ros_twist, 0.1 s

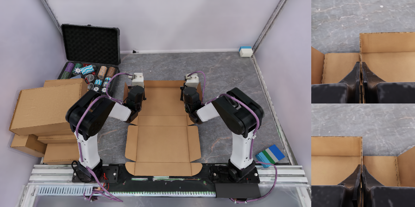R 435 -123 43, 95 1 -30, 1 -100 -1, 1. L 436 130 48, 95 0 -32, -1 -100 -2, 1. Camera -110 12 852, 49 3 -87, 1 -100 -3

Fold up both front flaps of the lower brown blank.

right_twist: {linear: {x: 0.000, y: 0.000, z: 0.000}, angular: {x: -0.01, y: 0.03, z: -0.02}}
right_gripper: {position: 0.000}
left_twist: {linear: {x: -0.004, y: 0.000, z: 0.001}, angular: {x: -0.04, y: 0.01, z: 0.03}}
left_gripper: {position: 0.000}
